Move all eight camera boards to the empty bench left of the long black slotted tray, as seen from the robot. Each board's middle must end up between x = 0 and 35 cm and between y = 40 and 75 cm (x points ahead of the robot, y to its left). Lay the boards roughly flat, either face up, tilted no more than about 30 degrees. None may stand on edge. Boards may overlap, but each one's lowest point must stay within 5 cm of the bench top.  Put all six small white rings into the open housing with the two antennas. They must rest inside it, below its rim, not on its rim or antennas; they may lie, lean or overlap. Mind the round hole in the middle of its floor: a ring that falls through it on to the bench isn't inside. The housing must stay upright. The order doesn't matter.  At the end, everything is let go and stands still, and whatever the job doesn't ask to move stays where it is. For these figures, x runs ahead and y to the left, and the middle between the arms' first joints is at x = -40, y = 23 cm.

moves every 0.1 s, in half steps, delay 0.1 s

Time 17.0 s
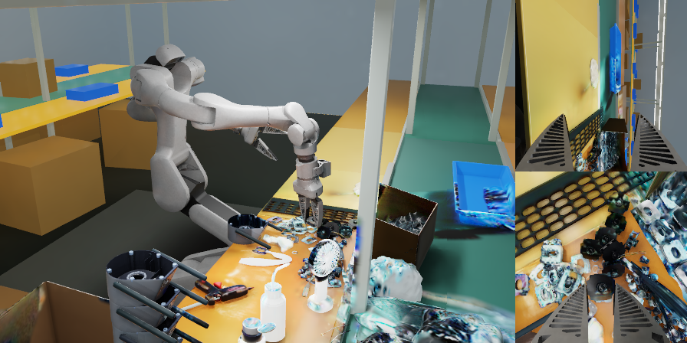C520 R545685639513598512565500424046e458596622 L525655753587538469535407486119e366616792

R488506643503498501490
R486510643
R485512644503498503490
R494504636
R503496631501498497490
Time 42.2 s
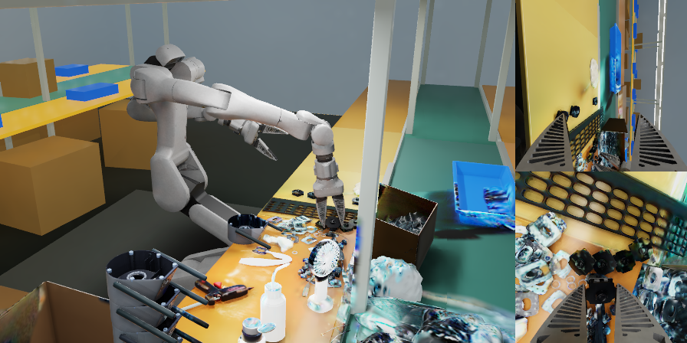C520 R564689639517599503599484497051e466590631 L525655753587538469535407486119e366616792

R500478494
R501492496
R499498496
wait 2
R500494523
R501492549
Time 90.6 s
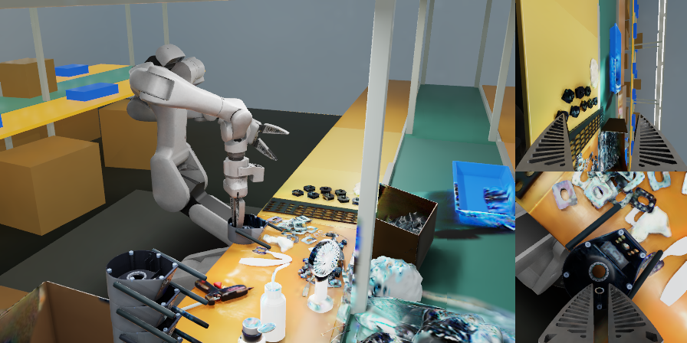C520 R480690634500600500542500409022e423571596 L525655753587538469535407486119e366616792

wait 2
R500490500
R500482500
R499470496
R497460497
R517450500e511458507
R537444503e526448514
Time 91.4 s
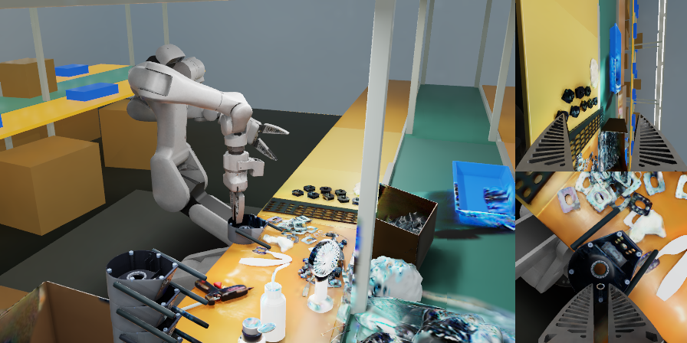C520 R480682634500600501541501409022e425568597 L525655753587538469535407486119e366616792

R580460509500508494500
R605480515498516490500
R625494520500522487500
R628504524502524487500
R628508524501526485500
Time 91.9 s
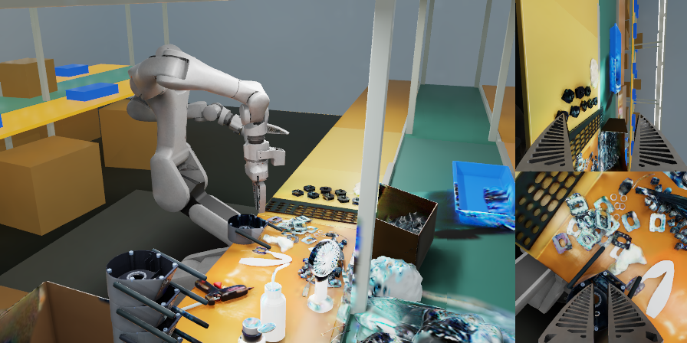C520 R506677638508600501527499404022e438562604 L525655753587538469535407486119e366616792

R626508524501528485500
R627506526503528486500
R627506526503528486500e559540540
R627512526502526487500e562550548
R618526525502524489500
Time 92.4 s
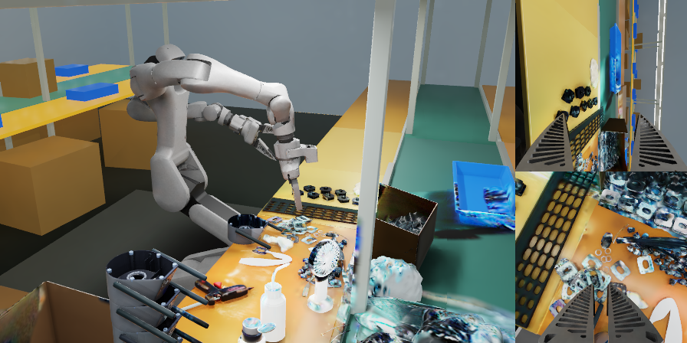C520 R540677644522598499501499400022e453568614 L525655753587538469535407486119e366616792

R596552524502518493500
R574574522501512496500
R537582520
R514578514e511566524
R502560506e502552512
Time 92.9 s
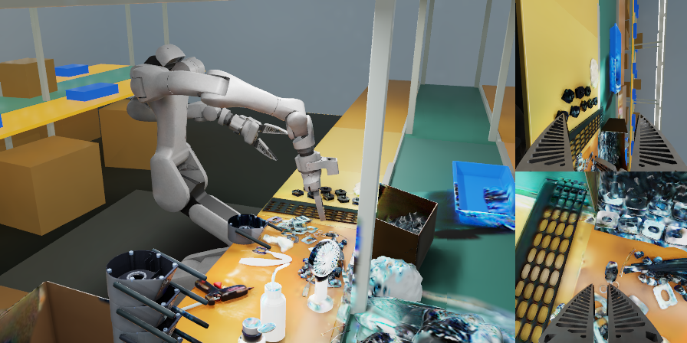C520 R557692647527596497491499400022e463580625 L525655753587538469535407486119e366616792

R491550503
R493524505
R497508503
R501504502
hold
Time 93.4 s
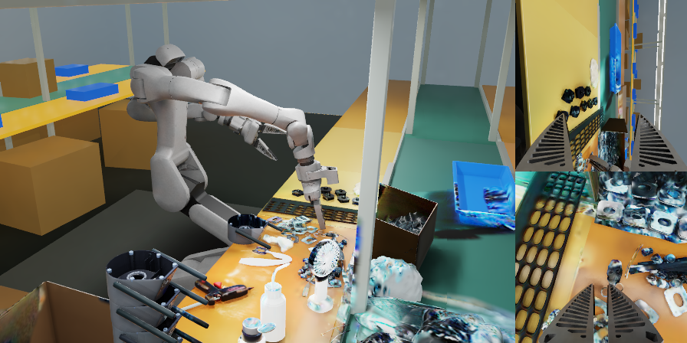C520 R556697648526597497491500400022e464586626 L525655753587538469535407486119e366616792

hold
hold
hold
hold
hold
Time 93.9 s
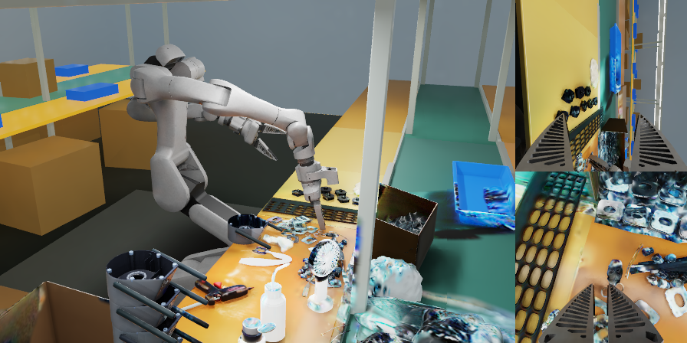C520 R556698648526597497491500400022e464586627 L525655753587538469535407486119e366616792

hold
R499506498500500500489
R499514496500498500489
R499514496
R497510497
R497508497
R499508496
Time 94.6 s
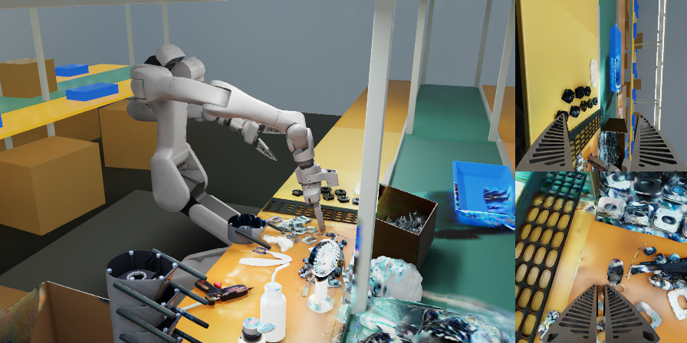C520 R556700648526597498492500400011e464587627 L525655753587538469535407486119e366616792

R499508496
R499508496
R499506496
R499506496
R499504496500502500489
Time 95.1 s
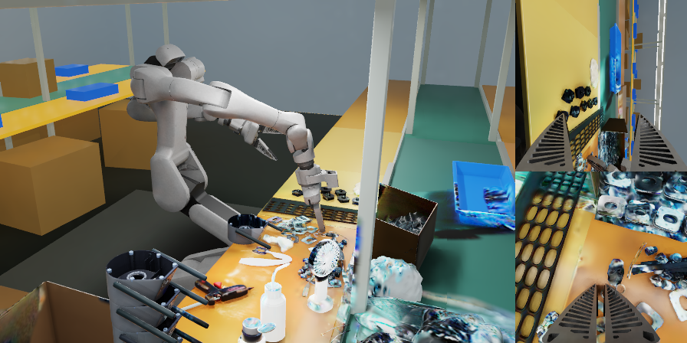C520 R556701648526597498492500400011e464588627 L525655753587538469535407486119e366616792

R499504496500502500489
R497504497
R497504497
R497504497
R497504497
R497500497
R497498497
R497484497
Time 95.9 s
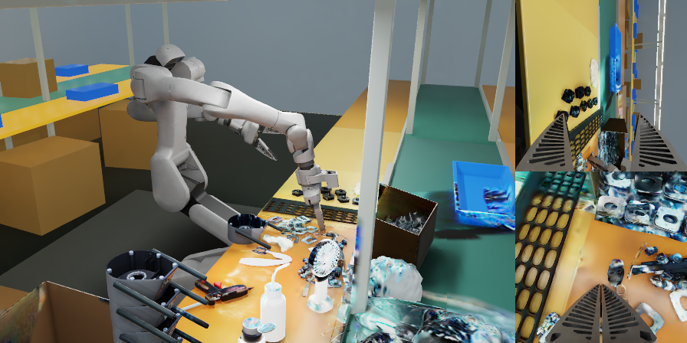C520 R556701648526596498491500400000e463587626 L525655753587538469535407486119e366616792

R497474497
R494452496
R492436496
R476436494
R459442492e462470448
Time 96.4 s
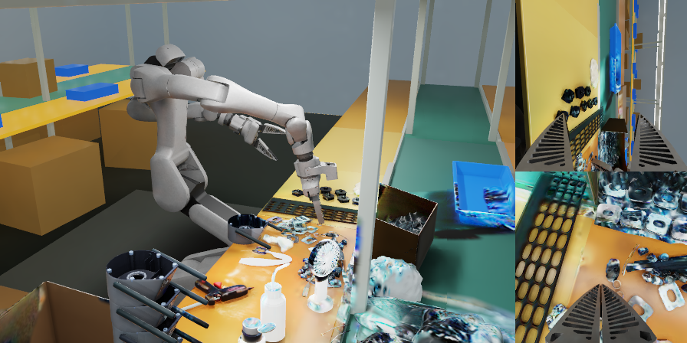C520 R553691647525597498492500400000e461582622 L525655753587538469535407486119e366616792

R451454488e454480444
R444470486
R468482493
R493490494
R501496496
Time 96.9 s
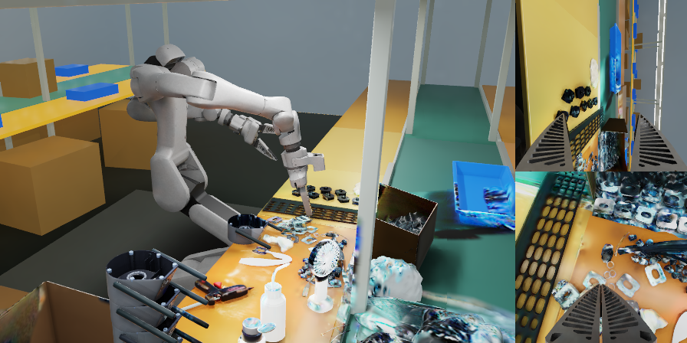C520 R543685646526597498492500400000e453578613 L525655753587538469535407486119e366616792

R501496497
R499496498
hold
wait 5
R482490498
R463480497501502502500
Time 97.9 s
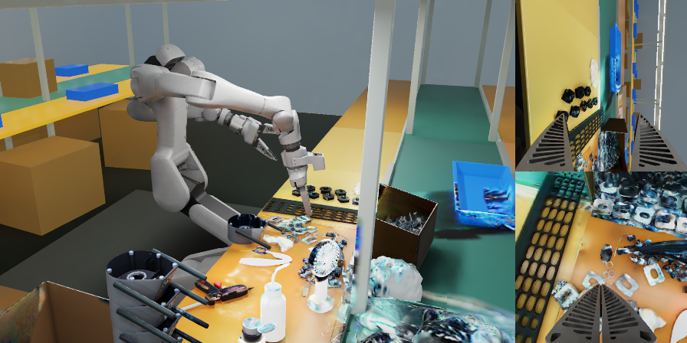C520 R542684646526597498491500400000e451577611 L525655753587538469535407486119e366616792

R436474494501506504500
R417474490502510506500
R398480488503514508500
R386486486502518510500
R381490488502518510500e427470465
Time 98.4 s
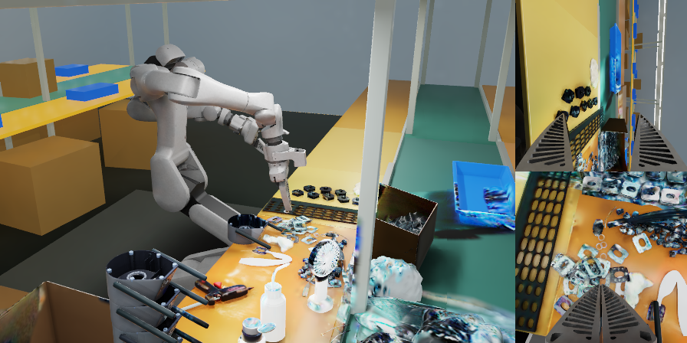C520 R518679644518598497481500402000e438573603 L525655753587538469535407486119e366616792

R383492488503518509500e424472468
R394486490503518508500
R391492489503518508500
R405502492504512505500
R421508495503506501500
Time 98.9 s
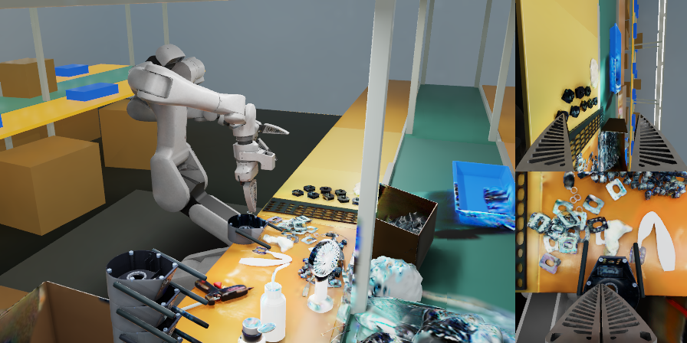C520 R488680641508600497467500406000e419570596 L525655753587538469535407486119e366616792

R449508495e453488494
R473504497e471486498
R497496497
R504496501
R504498501
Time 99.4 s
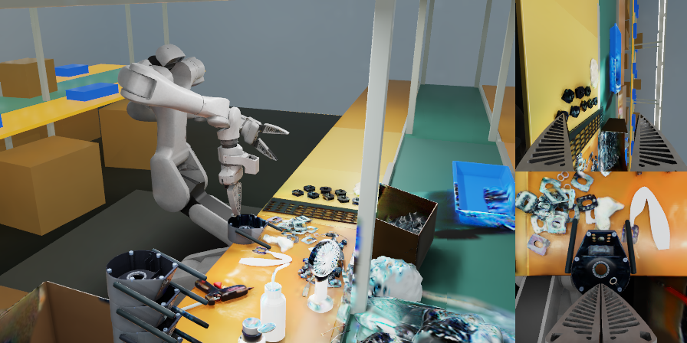C520 R479682640508600497466500406000e410569594 L525655753587538469535407486119e366616792

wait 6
R500514500
R500528500
R498540501e525486504
R498542501e529480504
R509528495
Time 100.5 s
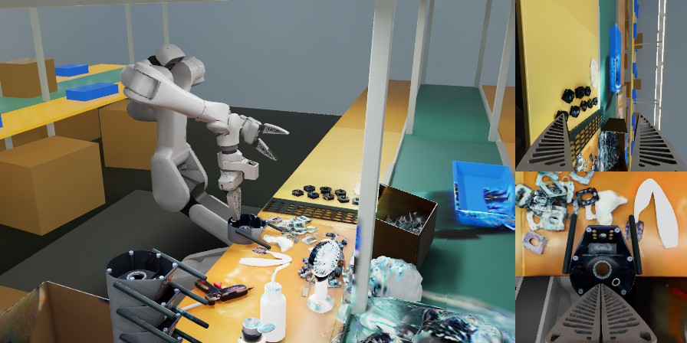C520 R479688641509600498466501406000e412569595 L525655753587538469535407486119e366616792

R503528497
R497520499499500503514e518488504
R496510499501502502512e514486503
R503498497500500500509
R503498497
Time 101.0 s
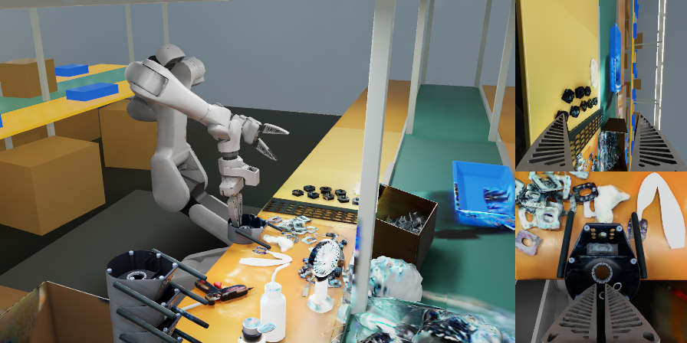C520 R480692640509600497466500406011e416566595 L525655753587538469535407486119e366616792

hold
hold
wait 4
R501488502
R501476502
R502458499
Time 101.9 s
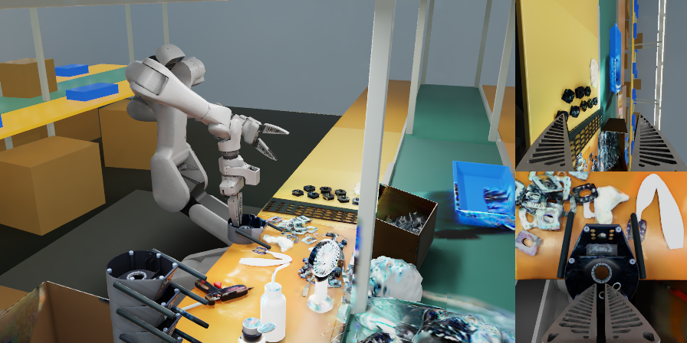C520 R479690640508600497466500406011e416564596 L525655753587538469535407486119e366616792

R504446499e494448507
R529444498e517436513
R561440493496500495500
R598466488495506493500
R621490488495510493500
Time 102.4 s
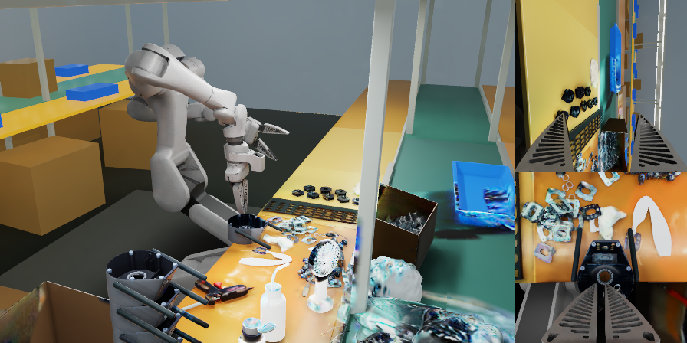C520 R490677640510599497464501407011e422556599 L525655753587538469535407486119e366616792

R628508489493514494507
R632512488493516492507
R634514489494516489508
R637514490494518489506
R637514490495516491507
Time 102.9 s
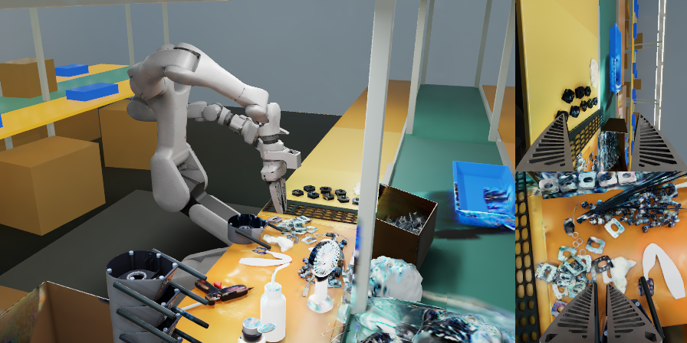C520 R525678637518598490451500413021e444560608 L525655753587538469535407486119e366616792

R637514490493516492505e579574552
R618540495494512496500e571596553
R593576492497510499500
R554588495
R527586503
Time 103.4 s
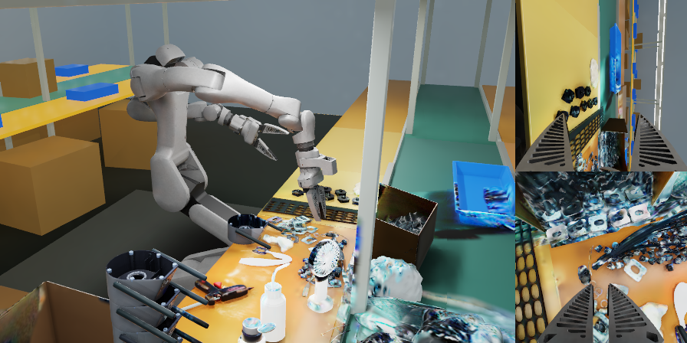C520 R554688635522596485442501418025e460576620 L525655753587538469535407486119e366616792

R506568504e507570519
R498550501e499558509
R487536494
R492514495
hold
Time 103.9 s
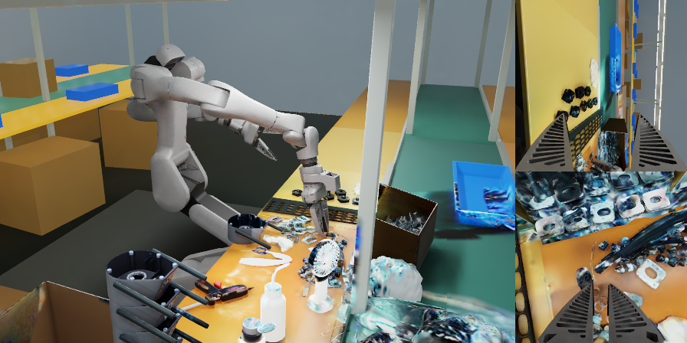C520 R555698636521597485443500418025e462587625 L525655753587538469535407486119e366616792

hold
R502508499498500501486
R503514503498500501486
R502514506500500500494
R501510502
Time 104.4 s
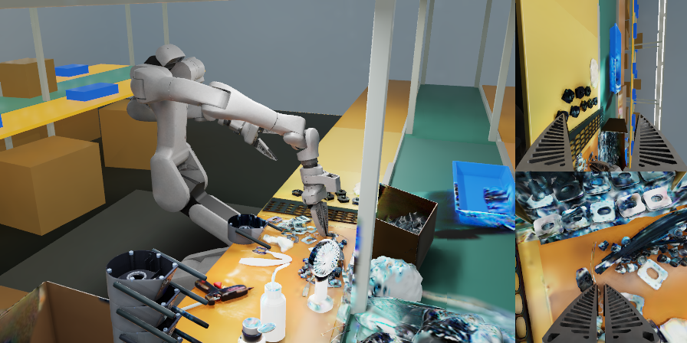C520 R556700636521597485443500418010e463588626 L525655753587538469535407486119e366616792

R502508499
R502506499
R500506500
R500504500e496516499
R500504500e496516499
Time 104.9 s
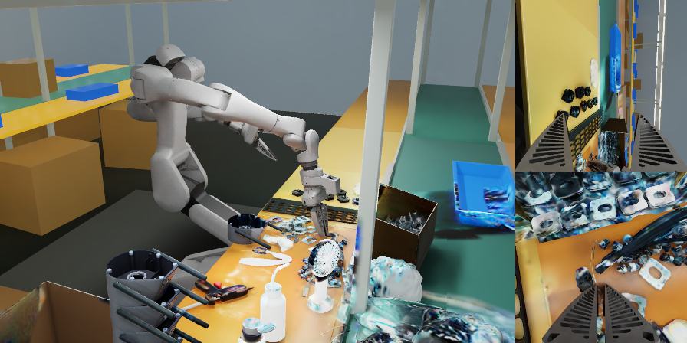C520 R557700637522596485443501418010e463589626 L525655753587538469535407486119e366616792

R492512496
R495506498498500501490
R497504497498500501490
R499504496
R499504498
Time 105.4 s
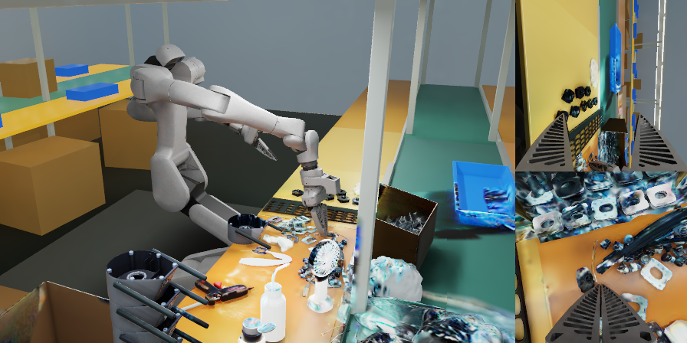C520 R556701636522596485443500418000e462591626 L525655753587538469535407486119e366616792

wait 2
R499498496
R497492497
R495488493
R497486491
R501476491
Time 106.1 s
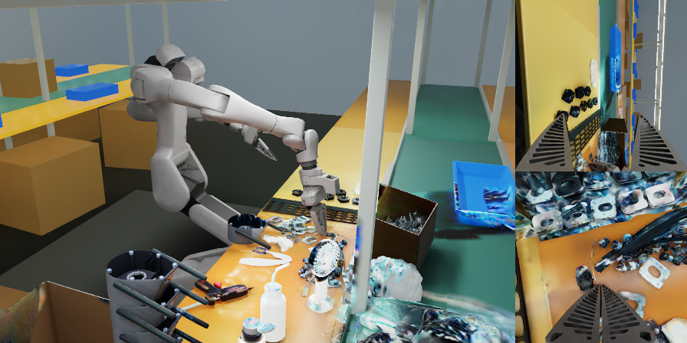C520 R555700636521597485443500418000e462589625 L525655753587538469535407486119e366616792

R502468493
R499458496
R495450498
R480444497
R464442496
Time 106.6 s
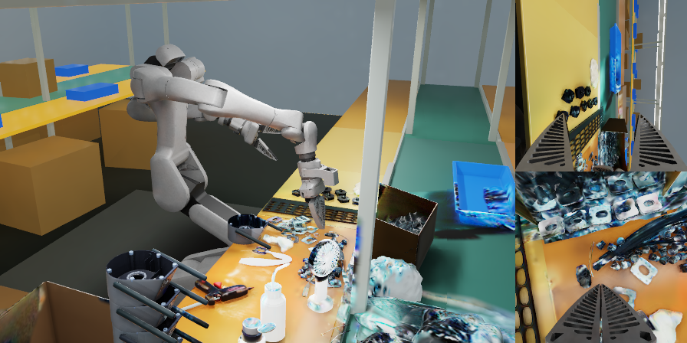C520 R552691636521597485443499418000e459584620 L525655753587538469535407486119e366616792

R452454496
R447468494
R465484492
R490492491
R501496491
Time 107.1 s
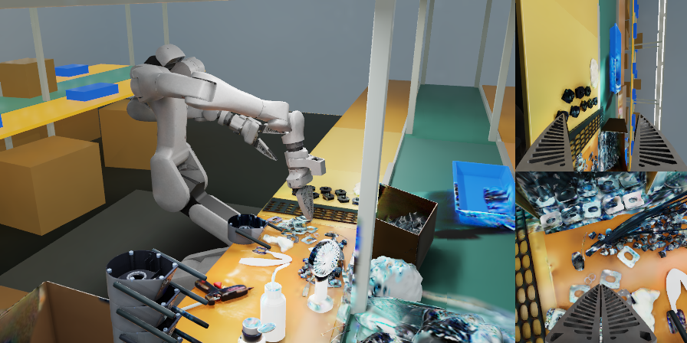C520 R542684636521597485443500418000e452578612 L525655753587538469535407486119e366616792

R502498493
R502498493
R500498494
R501498496
hold
hold
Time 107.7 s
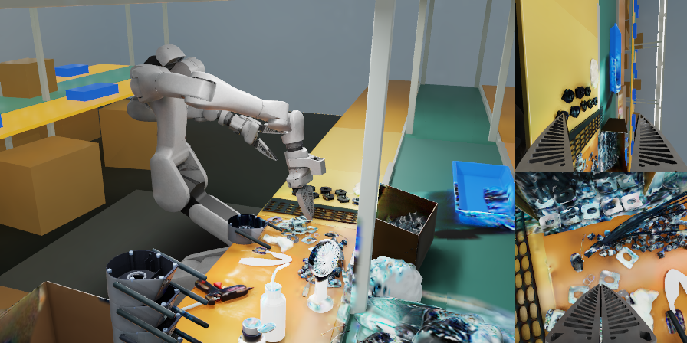C520 R543684636521596485443500418000e450577611 L525655753587538469535407486119e366616792

hold
R477488500501498502500
R452476503501496502500
R417472505504492505500
R391474506505486509500
R372482506508482510500e417460454
R363488510509478512500e410464456
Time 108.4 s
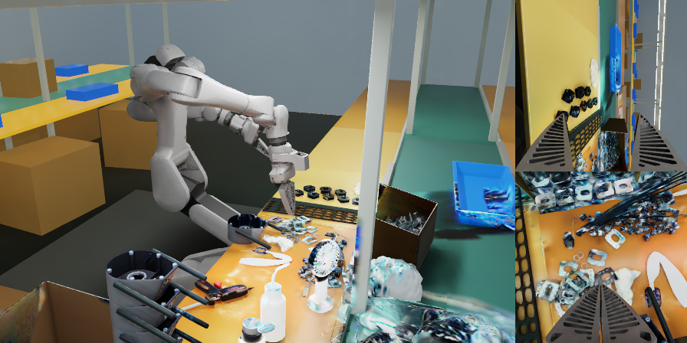C520 R519680636516598489451498413000e438573603 L525655753587538469535407486119e366616792

R366482513508478510500
R364490513508478510500
R376500511507484508500
R391506510504490505500
R422510509503494503500e440496492
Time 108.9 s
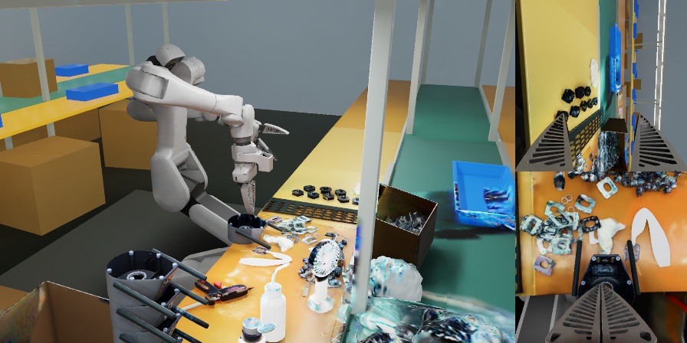C520 R485681639508600496465499406000e417571595 L525655753587538469535407486119e366616792

R458506507
R484500504
R495500504
hold
hold
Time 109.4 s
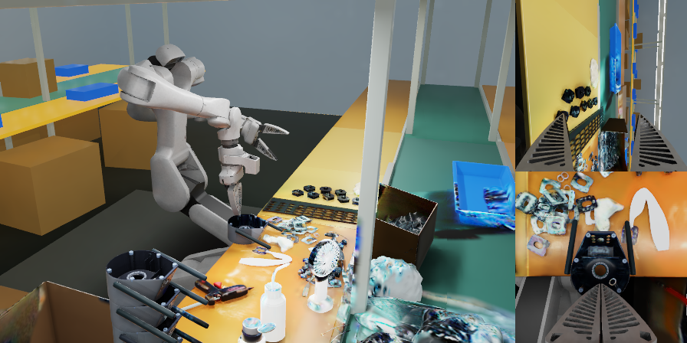C520 R479682639508600497466500406000e410571594 L525655753587538469535407486119e366616792

hold
R501512502
R499524504
R498534505
R497538503e520482503
R496536501e522472503
R509520497
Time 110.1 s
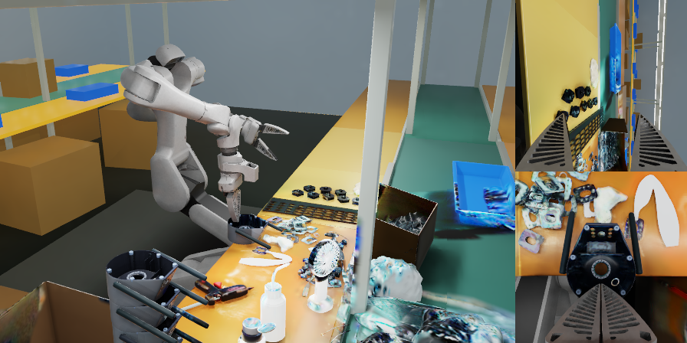C520 R479690640508600498466500406000e412570594 L525655753587538469535407486119e366616792

R506510498499500498514
R500504500500500500512e505492502
R499502503500500500509e505490502
R504498501
hold
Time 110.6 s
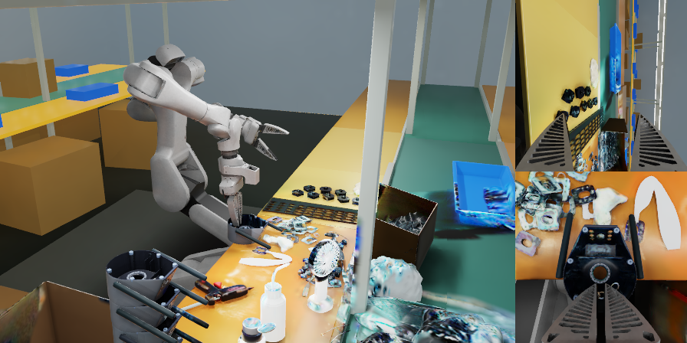C520 R479691639509600497466500406011e414568595 L525655753587538469535407486119e366616792

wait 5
R500490500
R500478500
R498464501
R498456501e498450505
R525450497e521434511
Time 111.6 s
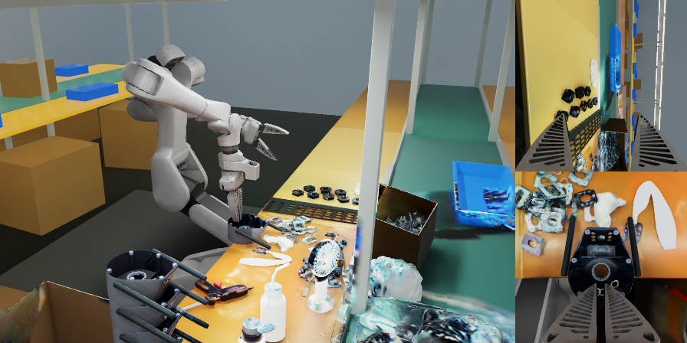C520 R478686641507600498466500406011e415564596 L525655753587538469535407486119e366616792

R559442491498496494500
R592466490497484492500
R616488492497476492500e584476527
R622506490498472494507e595494531
R626512488497468492507
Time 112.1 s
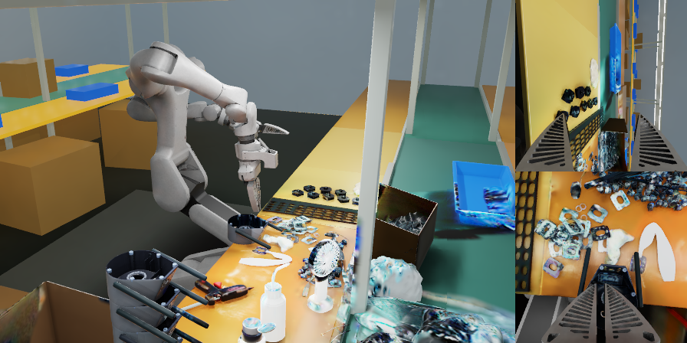C520 R504677639515599499479502402014e429556601 L525655753587538469535407486119e366616792

R624516489497466492508
R621516492497466492506
R622516491497468492507e576552538
R623518493497468492505e576562545
R599552491499476496500
